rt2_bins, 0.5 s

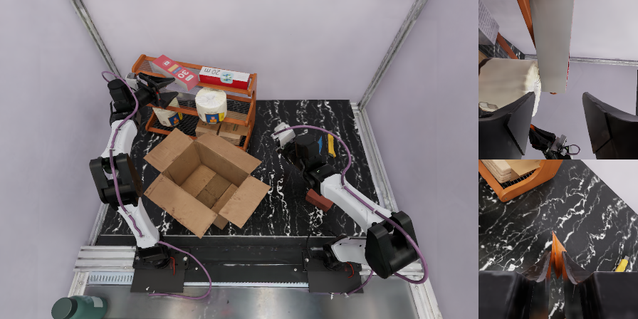R 370 -143 192, 84 37 -41, 52 -77 37, 10. L 547 273 320, 80 -60 -10, 8 -5 100, 60. Camera -159 2 975, 51 3 -86, 1 -100 -2

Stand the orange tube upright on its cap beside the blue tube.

0 153 103 108 166 153 91 255 128 128 129 128 127 127 81
